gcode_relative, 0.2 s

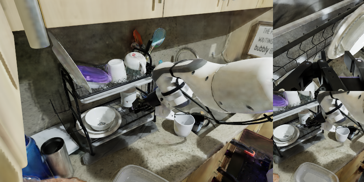R 651 150 306, 68 35 -64, 19 76 62, 38. Camera 233 620 816, 55 -65 -53, -76 -65 1

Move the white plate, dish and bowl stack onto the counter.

G91 G1 X7.6 Y9.9 Z-4.2 A0.8 B1.5 C-1.6 S38.3
